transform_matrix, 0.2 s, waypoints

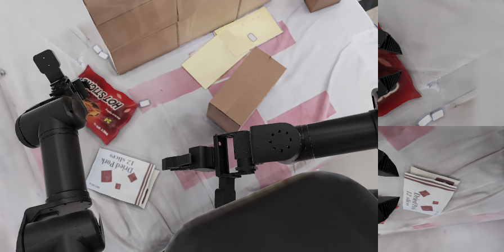R 271 29 89, 30 71 -64, 25 59 77, 29. L 620 189 43, 56 4 -83, 6 -100 0, 24. Camera 152 29 976, 21 -10 -97, -44 -90 0
right matrix: -0.921 0.251 0.298 0.271 0.390 0.591 0.706 0.029 0.002 0.766 -0.642 0.089; gripper: 0.029
left matrix: 0.828 0.060 0.558 0.620 0.049 -0.998 0.036 0.189 0.559 -0.002 -0.829 0.043; gripper: 0.024

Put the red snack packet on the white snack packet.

right matrix: -0.921 0.252 0.297 0.271 0.389 0.591 0.706 0.029 0.002 0.767 -0.642 0.089; gripper: 0.030
left matrix: 0.853 0.063 0.519 0.606 0.058 -0.998 0.025 0.178 0.519 0.008 -0.854 0.033
